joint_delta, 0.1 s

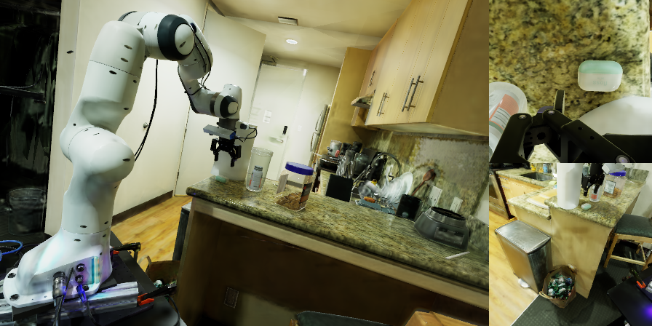R joints 3 8 14 -115 -3 131 4, 590 185 86, 16 4 -99, -26 97 0, 87. Camera -201 -675 341, 72 67 -19, 70 -69 22

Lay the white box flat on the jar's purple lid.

R502511500513498497504499
